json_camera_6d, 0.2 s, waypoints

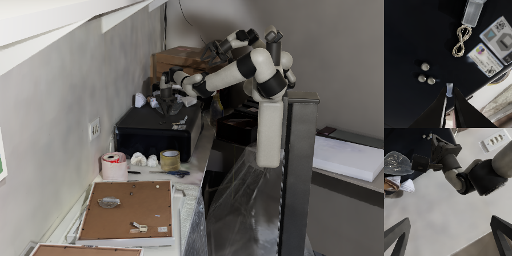R 68 -307 2077, -78 56 29, -42 -13 -90, 90. L -122 -66 2176, 0 94 34, 60 27 -75, 8. Camera 905, 0 -94 -34
{"right": {"position": [0.068, -0.307, 2.077], "rotation": [0.466, 0.821, -0.331, -0.419, -0.125, -0.899], "gripper": 0.090}, "left": {"position": [-0.122, -0.066, 2.176], "rotation": [0.802, -0.203, 0.562, 0.597, 0.273, -0.754], "gripper": 0.008}}

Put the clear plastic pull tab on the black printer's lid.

{"right": {"position": [0.068, -0.307, 2.077], "rotation": [0.466, 0.821, -0.331, -0.419, -0.125, -0.899], "gripper": 0.090}, "left": {"position": [-0.122, -0.030, 2.187], "rotation": [0.804, -0.203, 0.558, 0.594, 0.277, -0.755], "gripper": 0.000}}
